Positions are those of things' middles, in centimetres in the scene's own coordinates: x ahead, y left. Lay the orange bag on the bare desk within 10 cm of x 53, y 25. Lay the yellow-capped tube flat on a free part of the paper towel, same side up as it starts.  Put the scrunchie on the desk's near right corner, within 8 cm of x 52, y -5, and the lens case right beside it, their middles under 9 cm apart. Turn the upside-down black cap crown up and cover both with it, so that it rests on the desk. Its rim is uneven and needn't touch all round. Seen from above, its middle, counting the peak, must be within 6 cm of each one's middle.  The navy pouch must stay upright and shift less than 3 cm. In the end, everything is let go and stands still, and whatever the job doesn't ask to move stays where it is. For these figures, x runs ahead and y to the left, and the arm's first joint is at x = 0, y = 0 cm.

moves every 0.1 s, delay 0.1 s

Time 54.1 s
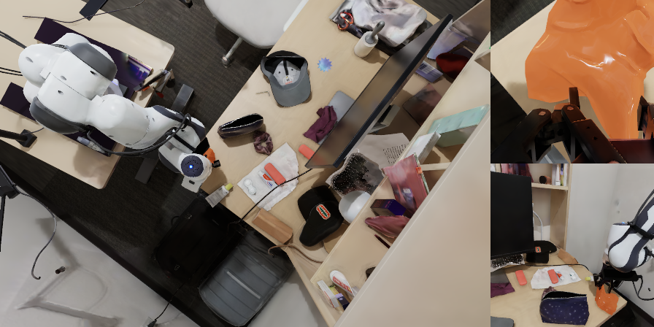C587 R461835265500600501595500533047e404678306

R501445504499496500490
R503424509499493499460
R504423535498485498460
R503429560498477498460
R501448582498472498460
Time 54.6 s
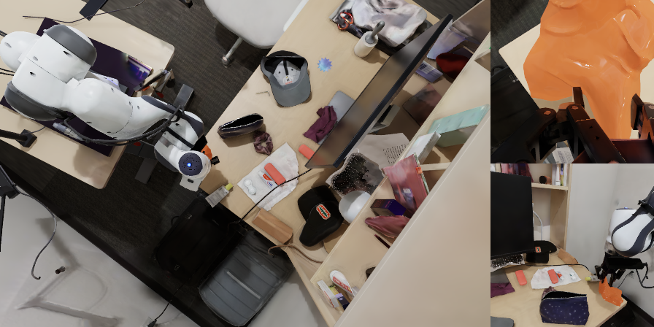C587 R461816272499600503590500543040e394669315

R499464592497470499490
R498475591497469499490
R499481587497469498490
R502483583497469498490
R506484581498468497490
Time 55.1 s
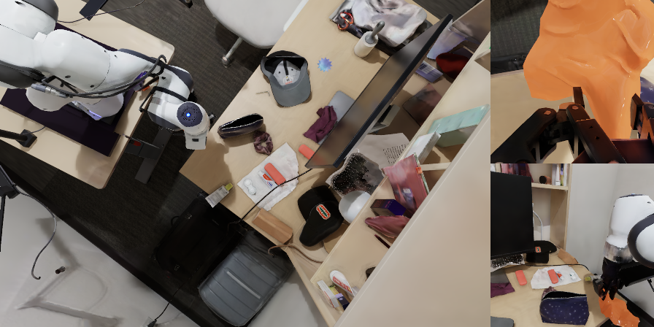C587 R460808305497600502570500571040e383662329

R515487580498465497490
R522489579499463497490
R534495572499459497490
R544501565500456497490
R559509549500453498490
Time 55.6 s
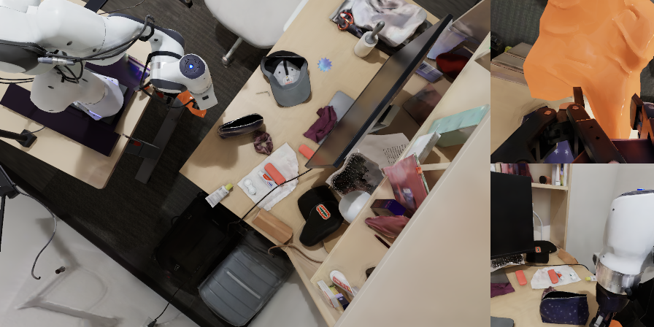C587 R464806339498600500524500597040e383661336

R570519536500452499490
R580529519501453500490
R586536508501454500490
R587540501501457500490
R586541496501458500490
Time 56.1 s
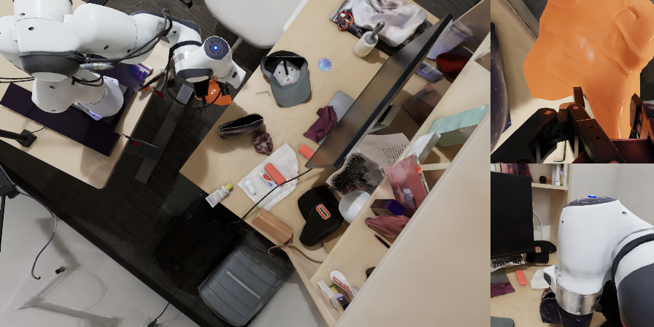C587 R485813347499600499465500594040e399669332

R578540495501463499490
R571539496501467499490
R557538498500473499490
R545537499500478498490
R532534500499485498490
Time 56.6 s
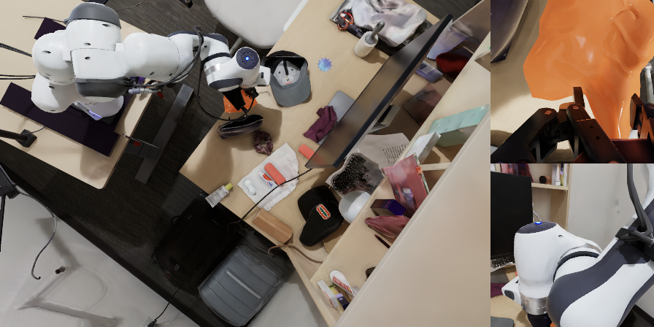C587 R503827346497600501431498572040e417683326

R522530500499491497490
R519519499499496497490
R518511500499498496490
R518508500499498496490
R517508500499498496490
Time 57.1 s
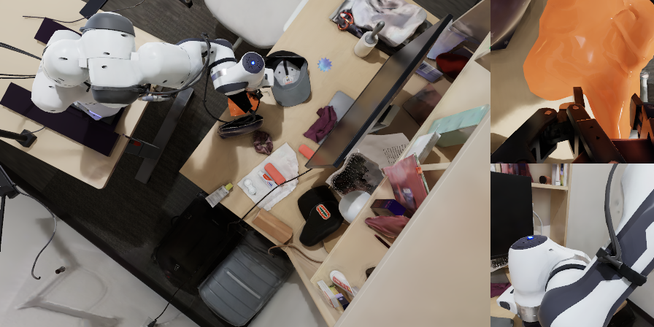C587 R504832346496600501427497568040e422688325

R517508501499498496490
R517508501499499496490
R515508501499499497526
R510507502500500498526
R507507502500500498526
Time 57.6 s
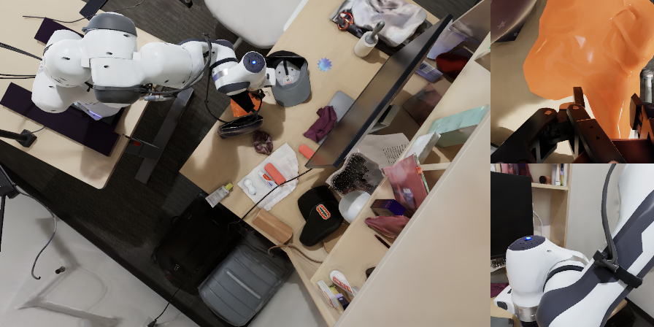C587 R507832345498600500426499567040e423689325

R505506501500500499525
R506503501500500498517
R506499500500501498508
R505495500
R502495500
